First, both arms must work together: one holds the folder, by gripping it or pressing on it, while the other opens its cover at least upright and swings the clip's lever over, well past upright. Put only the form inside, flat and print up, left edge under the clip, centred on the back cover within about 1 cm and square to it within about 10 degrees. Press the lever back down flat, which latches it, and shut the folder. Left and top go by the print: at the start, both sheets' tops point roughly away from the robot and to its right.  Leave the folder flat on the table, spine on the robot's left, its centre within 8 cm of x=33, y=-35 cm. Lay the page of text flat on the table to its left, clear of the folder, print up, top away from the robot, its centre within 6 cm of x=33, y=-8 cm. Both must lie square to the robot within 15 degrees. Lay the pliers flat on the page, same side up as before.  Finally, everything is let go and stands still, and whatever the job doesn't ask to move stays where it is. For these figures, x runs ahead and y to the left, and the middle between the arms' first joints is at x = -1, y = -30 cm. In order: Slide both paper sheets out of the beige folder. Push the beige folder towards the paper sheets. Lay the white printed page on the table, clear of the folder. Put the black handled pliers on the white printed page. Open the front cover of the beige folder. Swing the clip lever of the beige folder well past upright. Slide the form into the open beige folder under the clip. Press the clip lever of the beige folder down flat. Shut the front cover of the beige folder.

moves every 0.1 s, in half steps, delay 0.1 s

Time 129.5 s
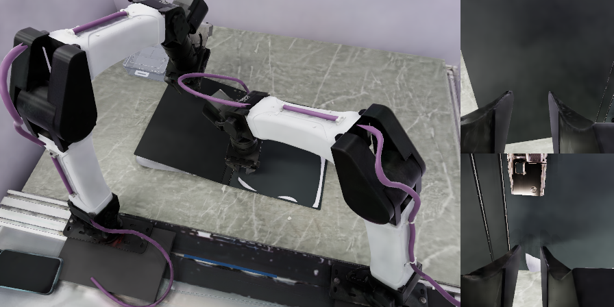C562 R507676332509597523596498473023 L473654377508595531596501473040

R529444512498502500500 L525504500
R563460514492502502500 L548508501
R592476515488502501500 L570512502
R585490511487502499500 L562510500
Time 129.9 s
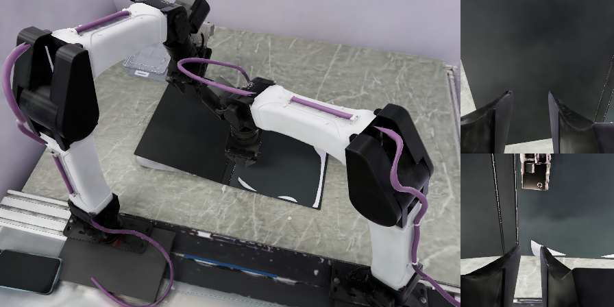C562 R508668335506597524596501474023 L475655378509595531596500473040

R588502508487500499500 L562510500
R583506503488498501500 L560510502
R591506501486496503500 L567510507500494502500
R570502508493498504500 L551510500499496504500
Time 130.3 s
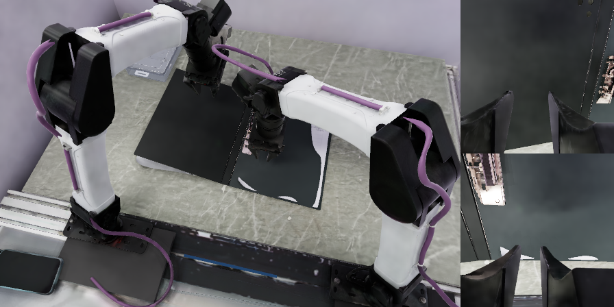C562 R521668336507598518596499472023 L486656379510594531596499472040

R571502514498498511489 L553512491497496505500
R570508510504496516489 L552512492497496505500
R582514507505496519491 L563512497499494504500
R564508512506496517500 L549512497499494504500
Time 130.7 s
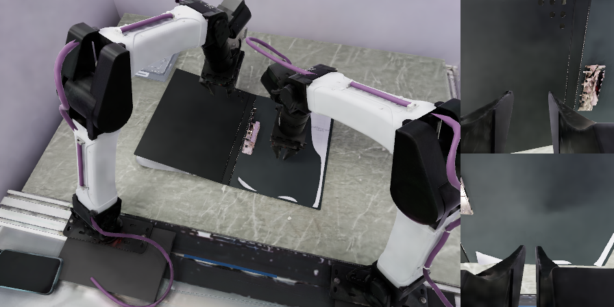C562 R533668337503599515596502471013 L495658379511594531596499471040

R562508520508496519493 L551514490497496507500
R558512519509494520493 L549514490497496507500
R565516513507494521500 L554512495499496506500
R563514514506496517500 L546514493497496507500
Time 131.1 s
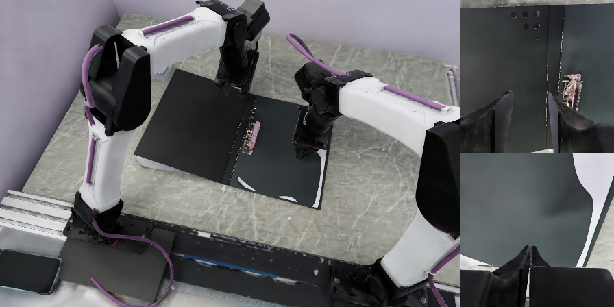C562 R546670338494598517595511470002 L506659380511594531596499472040

R543514517507494513496 L540514488497496507500
R517518512507492511500 L535510490497496507500
R506522507504492509500 L529510491497496507500
R505522505504496507500 L524510490497496507500
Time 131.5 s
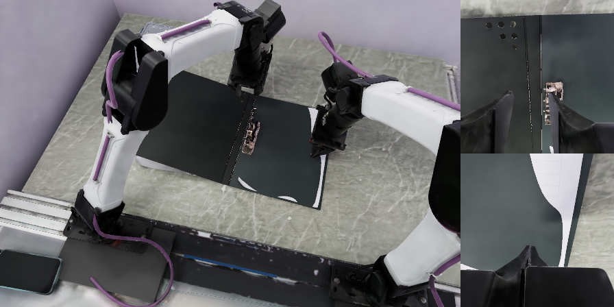C562 R552671340490598519594515470000 L512661380511595531596498472040

R507520504503498505500 L518510490497496507500
R511518504 L514510489497496507500
R511518504 L514508490499496506500
R511518504 L514508490499498506500
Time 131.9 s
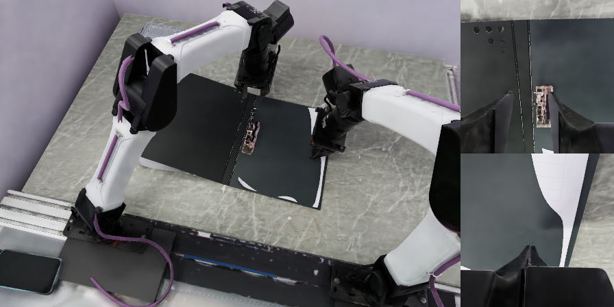C562 R552673340488597520594517472000 L516662380510595530596498472040

R511518504 L517508492499498506500
R509518502 L510508491499498506500
R509516502 L504506491500498508500
R506514501 L497506488498498509500
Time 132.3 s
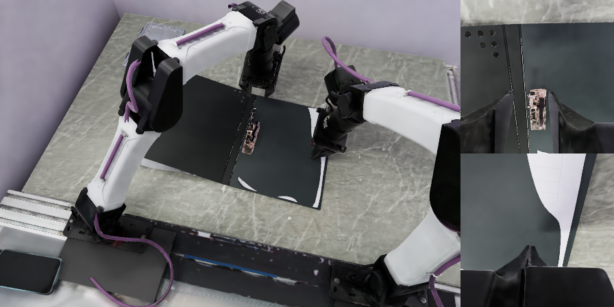C562 R552673340488597521594518472000 L518662381511595531596498472040

R506514501 L498504490500498508500
R506514499 L498506490499498506500
R506514499 L498508490499498506500
R506514499 L498506490
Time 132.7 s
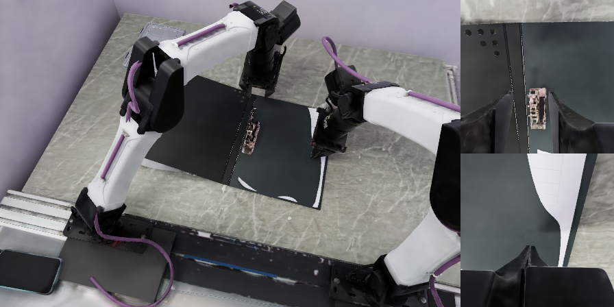C562 R553673341487597521594518472000 L518662380509595531596499473040

R504512499 L497506495
R500508500 L498504499
R500508498
R500506498
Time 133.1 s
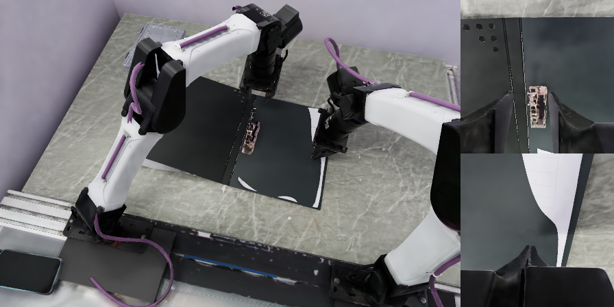C562 R553674341487597521594519472000 L518663379507595530596502473040

R500504498 L500496502
L501496504
hold
hold
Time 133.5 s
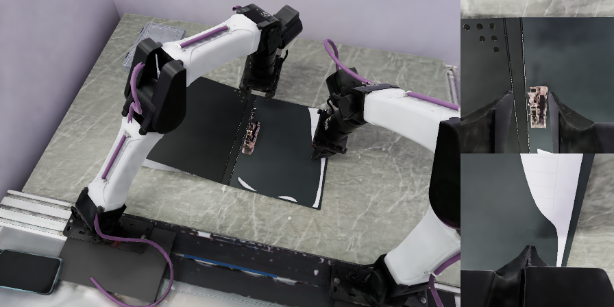C562 R553675341487597521594519472000 L518663379507595530596502473040

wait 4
R500508500 L503516505500500498480
R500516500 L505534511500500498480
R500526500 L506552515500500500465
R500532500 L506568515498500500479
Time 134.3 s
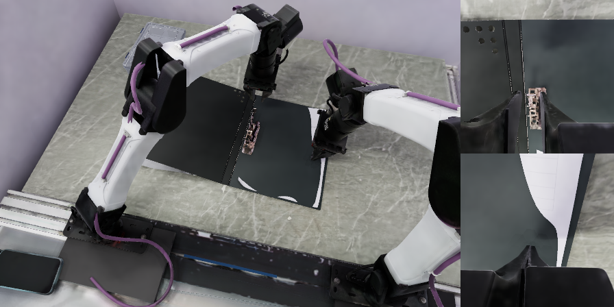C562 R553676341487597520594519472000 L519663380508595531596501473017

R500524500 L498564511497500503488
R499514502 L493552504
R499504504 L486528485
R499504504 L480510466
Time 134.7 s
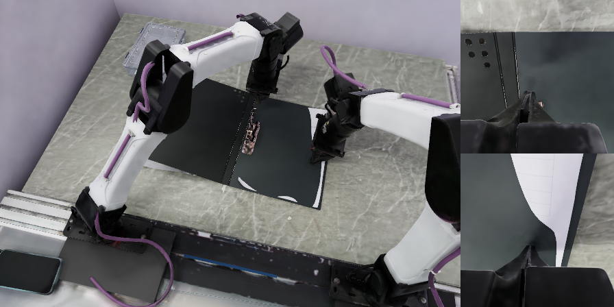C562 R553679340487597519594518472000 L520669381508595531596501473000

R499504504 L474494453
R499504504 L480458449
R499504506 L485436444503500495500
R499502506 L483442436
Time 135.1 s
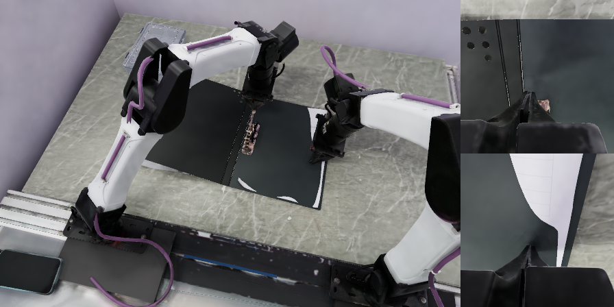C562 R553679340487597519594518472000 L517671377506595530596502474000

R499502504 L479462429498500499500
R499502506 L475478430
R499502504 L473490430492498502500
R501502506 L475496428490498502500
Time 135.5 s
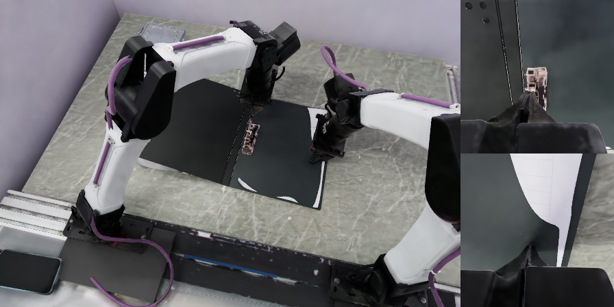C562 R553679340487597519594518472000 L515665368506595529596502473000

R499502506 L478504431488498503500
R499502506 L477514429486498501500
R499502504 L478526433486498501500
R499502504 L479534437485498499500
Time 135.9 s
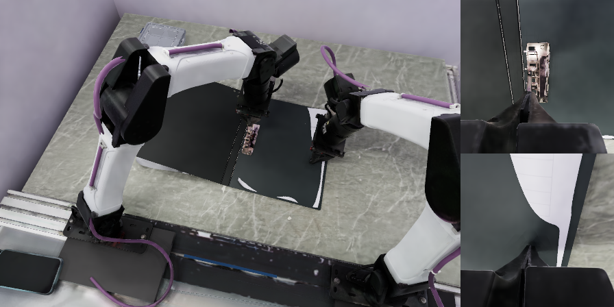C562 R553679340487597519594518472000 L512668358503597524596504473000

R499502506 L485538446489498498500
R501502504 L489538453491500496500
R501502506 L494534466493500496500
R499502504 L498532474495500495500
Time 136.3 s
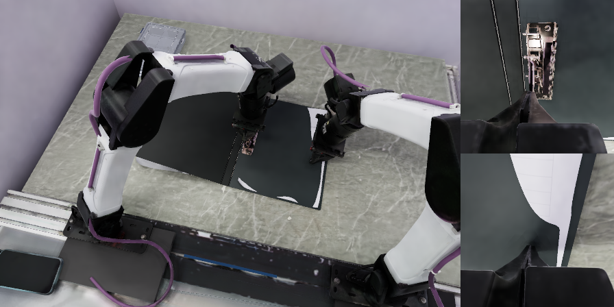C562 R553679340487597519594518472000 L510675353501598520596505473000

R499502504 L502530481496500493500
R499502504 L500536482497500495500
R501502506 L498528482
R501502506 L498528482
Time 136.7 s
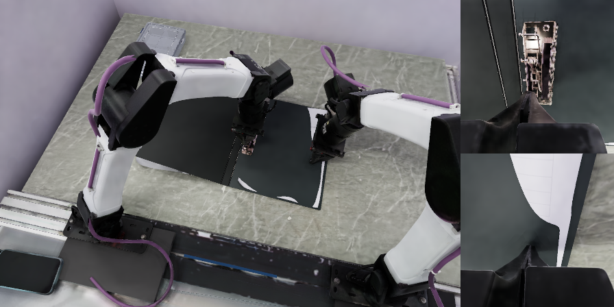C562 R553679340487597519594518472000 L510676352502598521596503473000

R499502504 L498528482
R499502504 L498528482
R499502504 L498528482
R499502504 L498526482
R501502506 L498506482
R501502506 L498488484
R501502506 L498474484
R499502504 L498474484
R499502504 L498464484
R499502504 L499458486
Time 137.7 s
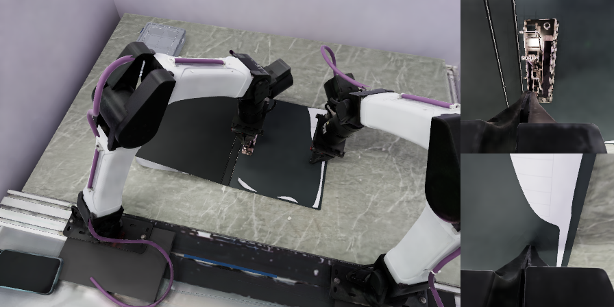C562 R553679340487597519594518472000 L510676352502598520596504473000

R499502504 L499454486
R501502506 L501452487
R501502506 L499452486
R501502506 L499454488
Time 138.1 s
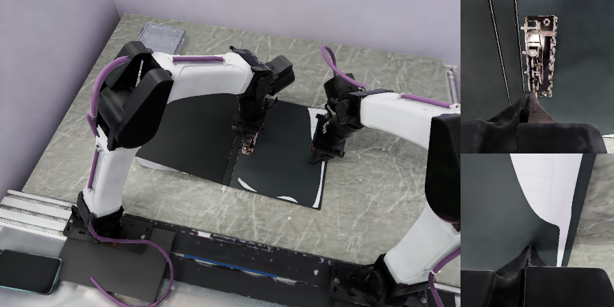C562 R553679340487597519594518472000 L510672352501598520596504473000

R499502504 L499454486
R499502504 L499456486
R499502504 L499462488
R499502506 L499468486
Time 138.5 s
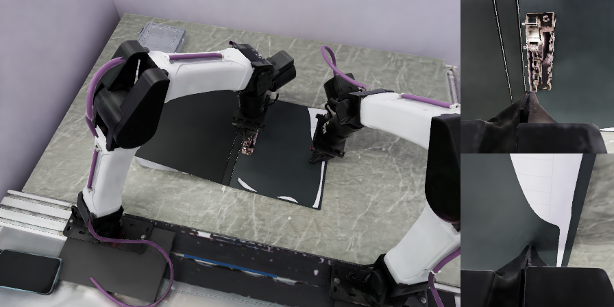C562 R553679340487597519594518472000 L510670352501598520596504473000

R501502506 L499472486
R501502506 L499474488
R499502504 L501474487499500494500
R499502504 L501474487499500494500
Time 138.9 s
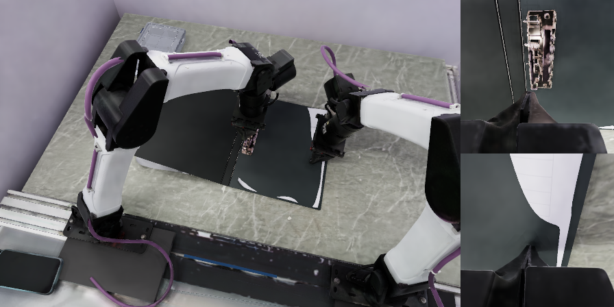C562 R553679340487597519594518472000 L510669352501598519596504473000

R499502504 L502476489
R499502504 L500486492
R499502506 L499498494
R499502504 L497508497
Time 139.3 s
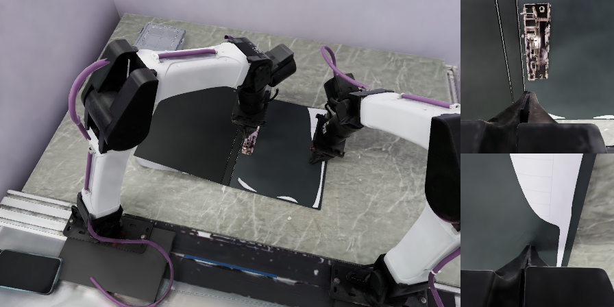C562 R553679340487597519594518472000 L510665351504598520596501473000

R501502506 L498508499
R499502504 L498508499
R501502506 L498508500
R499502504 L498508500
R501502504 L498508500
R499502504 L498508500
R499502504 L498508500
R499502504 L498508500
R499490506 L469502499497500488514
R501476504 L442496497494498477510
R499472504 L435492495494500473509
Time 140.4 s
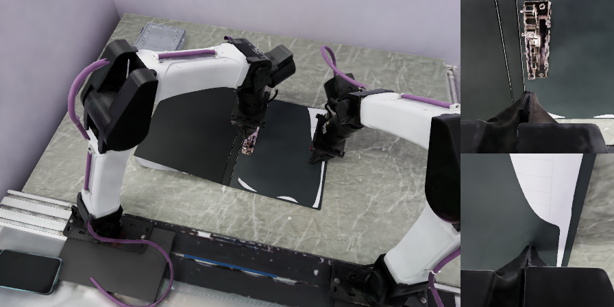C562 R553679340487597519594518472000 L508667349505598518596500473006

R499460504 L435468511497500462507
R499448504 L447458521503502452508
R501444504 L455472511500506457506
R499446506 L446476507498506457510
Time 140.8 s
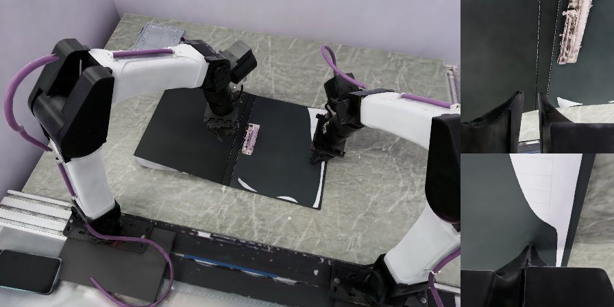C562 R553678340487597519594518472000 L493664348519597513597484480018

R499452506 L446474507500508455510
R499460504 L451480503501510459508
R527454494506498499518 L447474502501510459510
R552442484507498494518 L454472505502512458509
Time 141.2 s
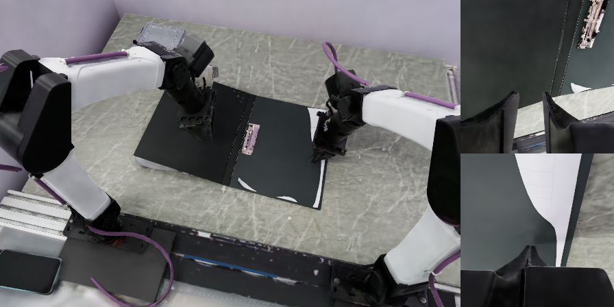C562 R553676339487597519594518472001 L483662349534593511593468483029

R571436477508496492516 L451476501501512459507
R584444466507496488520 L442478497500512457511
R587462451501492485518 L443476495502512456510
R587474441496492482514 L444476491502514456507
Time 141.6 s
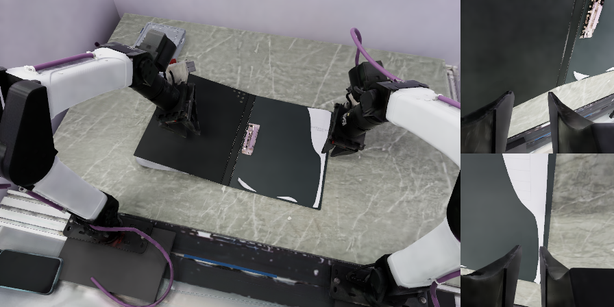C562 R562667340488596527594519473028 L474660350547588510588455485042

R587472442498492482519 L443476487500514457510
R588468444500492482518 L442476483500514455510
R584468445500490484514 L442478479498514455508
R586468445498490484519 L440486479497514460506
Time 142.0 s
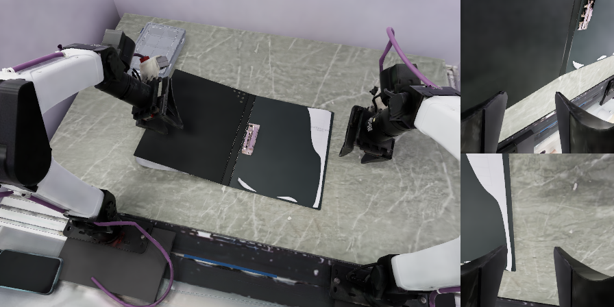C562 R577661333495595530596513475053 L461657351563577511578439487055

R584470445498490484518 L440494481496516464505
R577474445496490484514 L444494489499514469500
R555484454495492487500 L462484497504514474500
R544486459495492489519 L468482505509512479500
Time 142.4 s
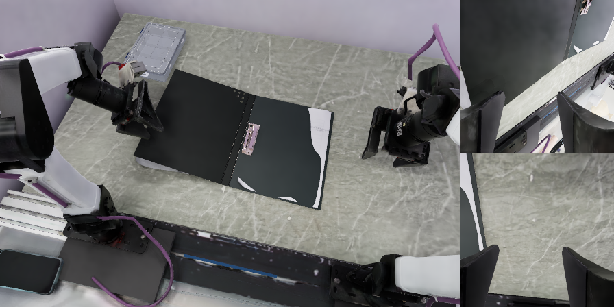C562 R587657329500595533597508477071 L452659349570571506571431490059

R536490463494492491518 L473484508508510484500
R537490465494494493513 L470490511507508486500
R535490467494496493500 L470492511507504488500
R526490471497496495500 L476492510507504488500
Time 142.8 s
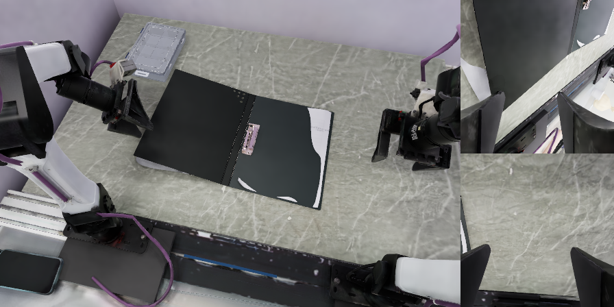C562 R593655326503594533598504479090 L446659350573569505568428487059

R521492475497494495500 L481490508506504490500
R517490477497496497500 L486490510506504490500
R517492477 L486490511506504490500
R515492478497498497500 L484492510504502491500
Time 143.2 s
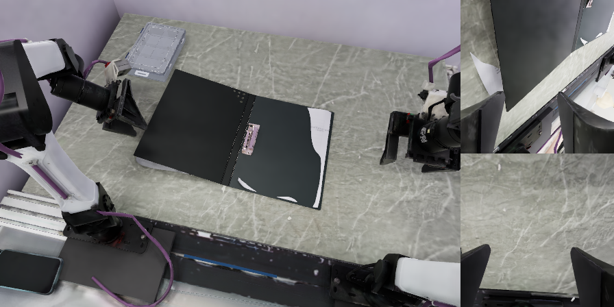C562 R597653324505594533598502481090 L443659351573568505568428485059

R516492480 L484492510504500491500
R508492484 L489490507504500491500
R505494486 L495488505504500493500
R501498487 L499488504504502493500
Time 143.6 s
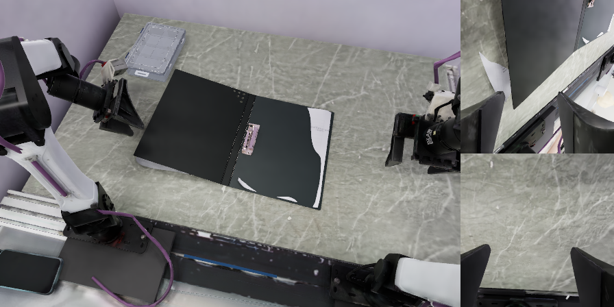C562 R599653323506594534598501481090 L441660352574567505567427485059

R501498487 L499488506504500493500
R501498487 L499488506504500493500
R501498487 L499488506504500493500
R502498489 L501490506503500493500
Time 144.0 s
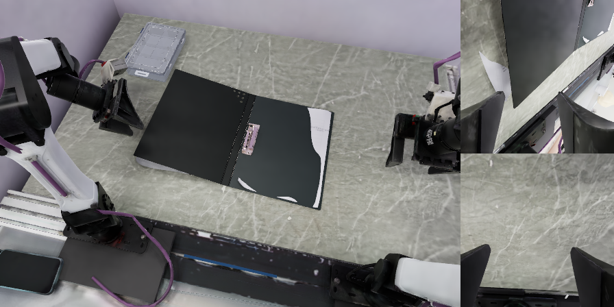C562 R599653323506594533598500482090 L440660352574567505567427484059

R500498492 L503492503503500493500
R499498496 L504496501
L502496500
hold
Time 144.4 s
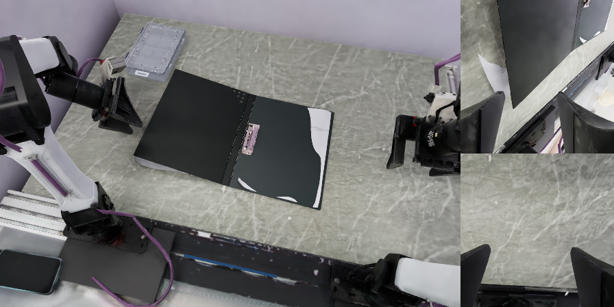C562 R599652322506595532598501482090 L441659353576565505565426483059

hold
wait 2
L502520500
L504540499
L504558499
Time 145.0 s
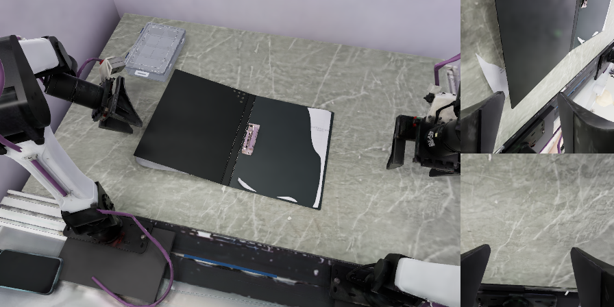C562 R599652321505595532598501482090 L441659353576564506564425483059

L507572494
L528556487
L548536485
L562510483
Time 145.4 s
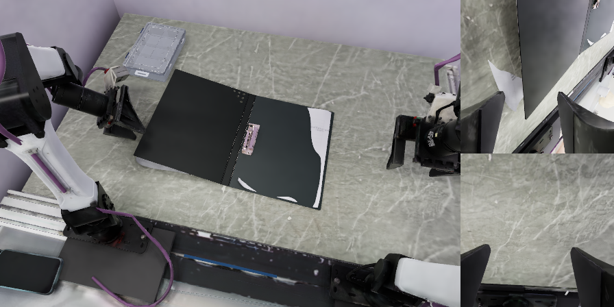C562 R599652321505595532598501482090 L441667352576564505564425484059

L568488484
L561438488508494508491
L555398489511490512491
L563374479512486518483
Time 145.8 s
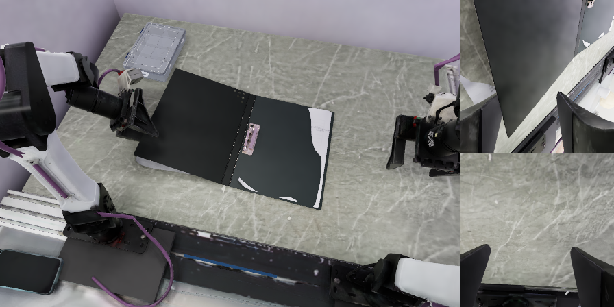C562 R599652321505595532598501482090 L450663350575565505565427481055

L571370469511482522489
L580378463512478526485
L583388462515472529491
L590404462518468535487
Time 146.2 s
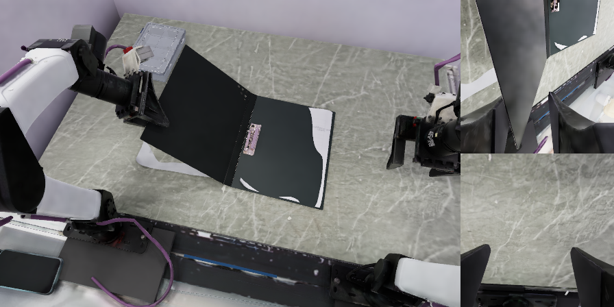C562 R599652321505595532598501482090 L465640343569570515571436472034

L593416468522464540492
L584436482527462537492
L571452496534458531500
L546470512534456523500
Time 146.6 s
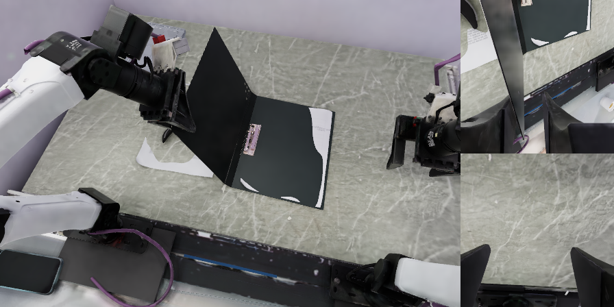C562 R599652321505595532598501482090 L480630333559578520579450465025

L545472518544460520500
L554464520554464518500
L564464518562472518500
L568470519564478518500
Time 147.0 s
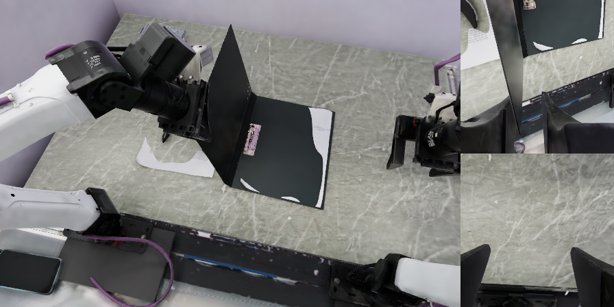C562 R599652321505595532598501482090 L490628326545582536587470461024

L560476529565484513500
L560476535565490507500
L562472537566498501500
L567470533566506499500
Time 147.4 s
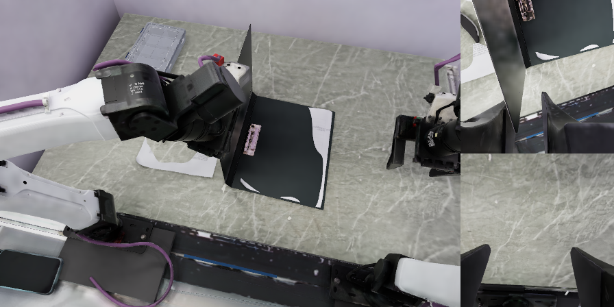C562 R599652321505595532598501482090 L498630324537578551587490452024

L569474531564512501500
L566482528565514505500
L562490527562516508506
L559498523560518510506
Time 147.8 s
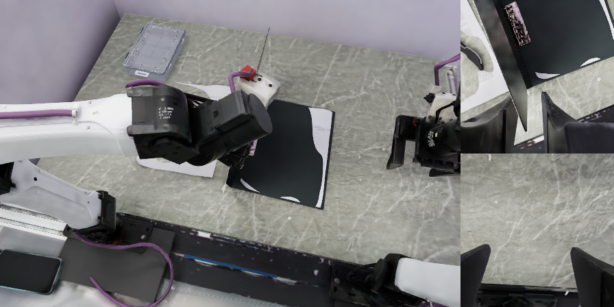C562 R599652321505595532598501482090 L507630323541567562579507440025

L555506522557520513508
L554508518557522513500
L555512516556524511506
L556516511558524509500
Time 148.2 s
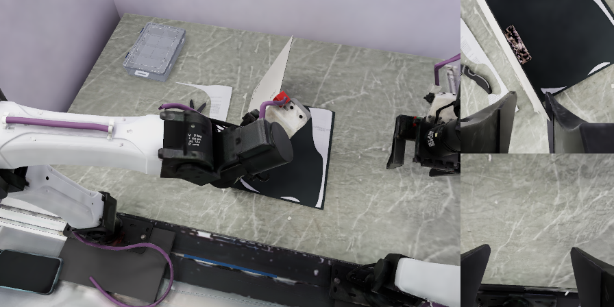C562 R599652322506595532598501482090 L514634323544561566568525431033

L558522511557522507508
L562526508559522505506
L562526508557522505511
L560524509555522506508
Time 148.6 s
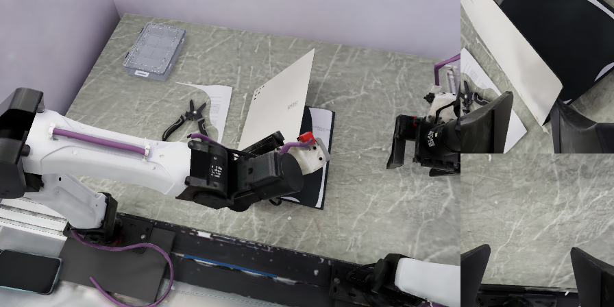C562 R599652322506595532598501482090 L521643322550553568550547427042

L556520509553520506513
L549520509551518508508
L543520508552518510515
L535518508550516511510
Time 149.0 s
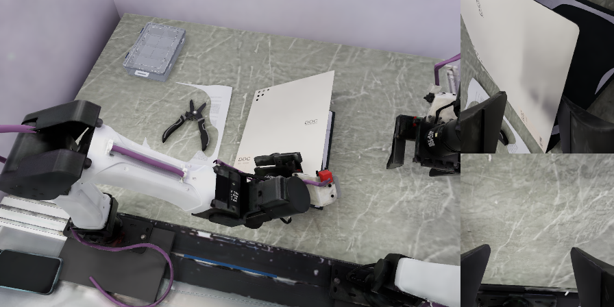C562 R599652322506595532598501482090 L530653321557547568530565430056

L521502509540508503507
L518494508535506502513
L516488508533504502513
L516490507531504503510
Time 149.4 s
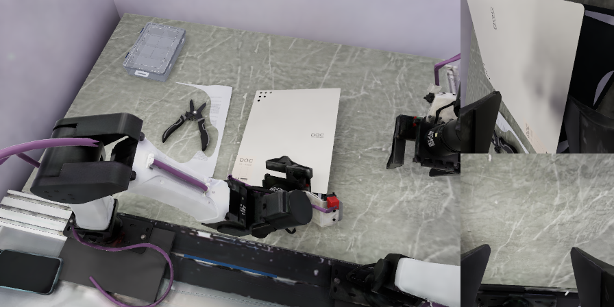C562 R599652322506595532598501482090 L535659321560543567513578439072

L514490505530504507509
L513484503529502508508
L515478503526502506506
L515472501523500501500
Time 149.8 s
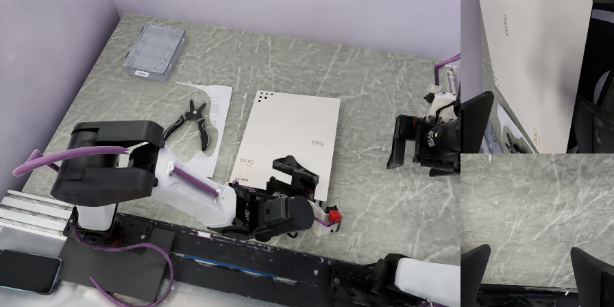C562 R599652322506595532598501482090 L536663321561543567498585447084

L518464500523500501506
L522458499525502502506
L524456496526502506505
L518460498521498501500
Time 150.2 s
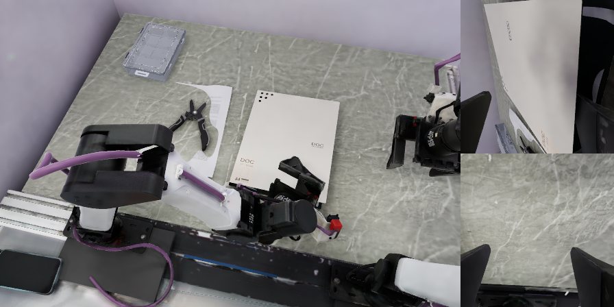C562 R599652322506595532598501482090 L538664321561544566487588454090

L508462500516494496500
L503464503512492491500
L501466504509490488500
L501466504509490486500
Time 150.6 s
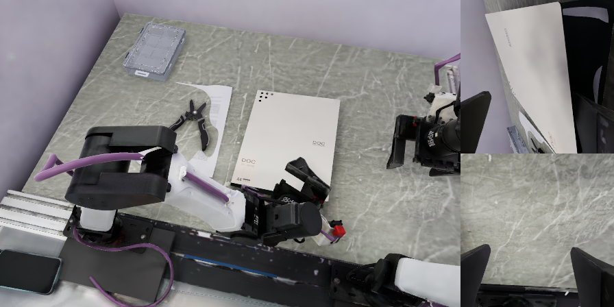C562 R599652322506595532598500482090 L540663320561545566480589458090

L501466504509488486500
L503466503509488486500
L503470503507490486500
L503476505505492486500
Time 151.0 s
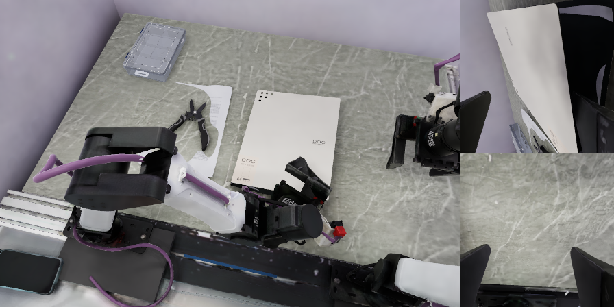C562 R599652322506595532598500482090 L540661320560541568483590460090

L501484506502494491500
L499492504501496494500
hold
hold
